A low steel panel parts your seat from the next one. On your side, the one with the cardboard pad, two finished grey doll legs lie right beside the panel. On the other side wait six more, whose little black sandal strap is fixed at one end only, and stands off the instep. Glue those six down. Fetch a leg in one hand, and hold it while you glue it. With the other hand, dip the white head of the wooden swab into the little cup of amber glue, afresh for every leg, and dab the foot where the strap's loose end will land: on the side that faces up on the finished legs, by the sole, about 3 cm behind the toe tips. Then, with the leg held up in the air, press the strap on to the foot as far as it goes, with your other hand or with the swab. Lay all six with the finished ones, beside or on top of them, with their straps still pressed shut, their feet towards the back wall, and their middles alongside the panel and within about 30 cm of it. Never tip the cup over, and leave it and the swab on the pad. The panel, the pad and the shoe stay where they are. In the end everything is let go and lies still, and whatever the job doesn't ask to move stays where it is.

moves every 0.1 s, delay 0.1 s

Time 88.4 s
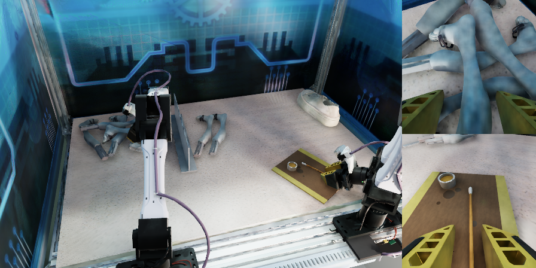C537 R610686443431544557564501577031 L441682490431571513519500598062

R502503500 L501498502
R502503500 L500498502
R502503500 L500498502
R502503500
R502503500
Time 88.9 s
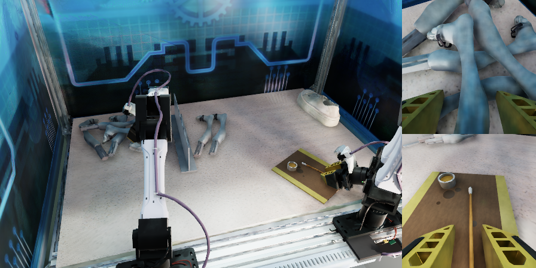C537 R610686443431544557564501577031 L441682491431571514519499598062

R502503500 L499498499
R502503500 L499498499
R502503500
R502503500
R502503500
R502503500
R502503500
R502503500499500498469 L500499499500500501460
R502503500499500498469 L499498499500500501460
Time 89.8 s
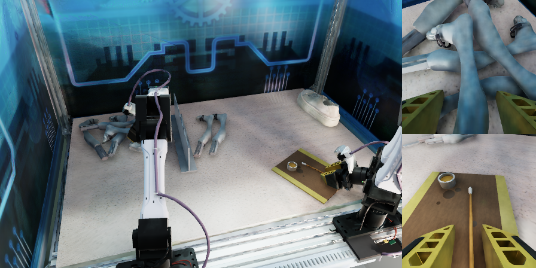C537 R610686443431544558564501577021 L441682491431571514519499598052

R502503500499500498488 L499499499500500501460
R502502500 L499499499500500501470
R502503500 L499499499500500501470
R501502500 L499499499500500501470
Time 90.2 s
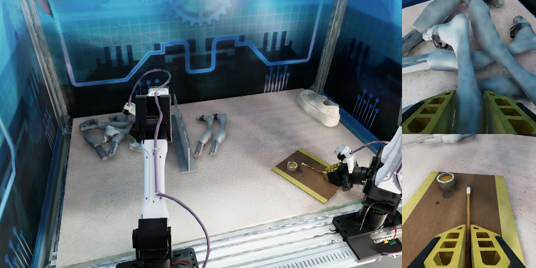C537 R610686443431544558564500576003 L441682491431571514519499598031

R501496499497500500498 L498472501505500501490
R501489499496500501498 L496445503511499502490
R500479497495500501498 L495430502513499502490
R496471495495499503498 L494417503516499502490
R491464492493498504498 L504414500511507504490
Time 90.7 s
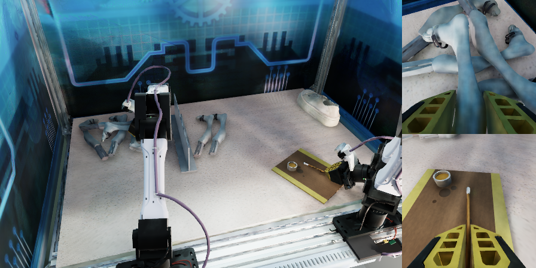C537 R612685444436550558567498575003 L441675491431570517519495598031

R487459490491497505498 L514419496503516506490
R483453492485497501498 L520435492493525510490
R481450493479499497498 L524446493487531513490
R477449493477502495498 L528456494483534515490
